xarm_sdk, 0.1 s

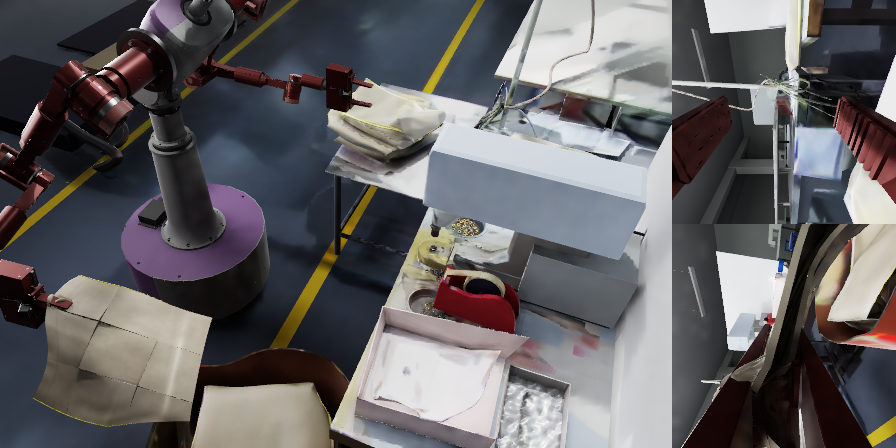R 235 -750 68, 99 14 -9, -7 -14 -99, 9. L 575 400 69, 100 -7 0, 0 0 -100, 69. Base. Camera 1094 -1239 1058, -27 68 -69, 93 37 0
right.set_servo_cartesian([234.6, -749.7, 68.4, -95.3, -7.5, -81.4])
right.set_gripper_position(85)
left.set_servo_cartesian([575.2, 399.5, 69.2, -90.1, 0.0, -94.0])
left.set_gripper_position(642)
base.move(0.0, 0.0, 0.0)

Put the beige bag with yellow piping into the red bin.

right.set_servo_cartesian([234.8, -749.6, 68.3, -95.3, -7.5, -81.4])
right.set_gripper_position(0)
left.set_servo_cartesian([575.1, 399.4, 69.1, -90.2, 0.0, -94.1])
left.set_gripper_position(650)
base.move(10.0, -0.9, 0.0)
